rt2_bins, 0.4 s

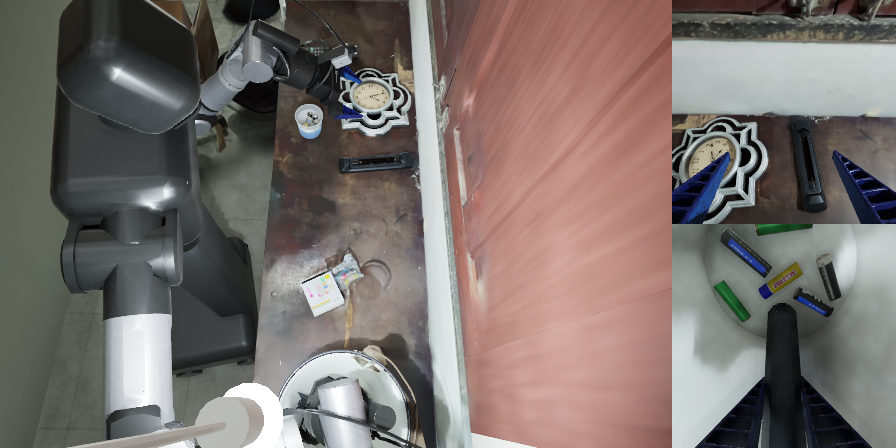R 193 -469 120, -18 11 -98, -53 -85 0, 35. L 445 208 227, 82 -15 -55, -18 -98 0, 103. Camera 251 -472 1117, 7 37 -93, 98 -19 0

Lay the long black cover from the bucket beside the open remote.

0 133 126 158 136 119 126 255 127 126 129 122 129 126 0
